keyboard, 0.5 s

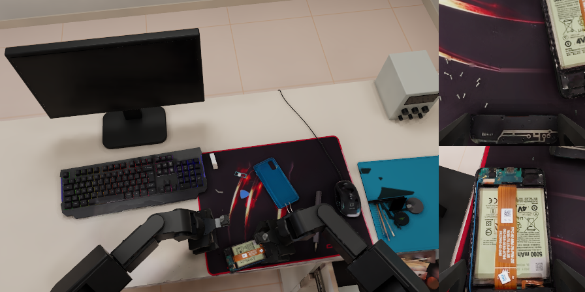R 107 1163 288, -62 76 -20, -31 0 95, 74. L -31 1159 328, 49 87 7, 14 1 -99, 71. Camera 1182, -1 88 48, 100 1 0

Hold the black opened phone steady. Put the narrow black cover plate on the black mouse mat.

R> x5 L> x5
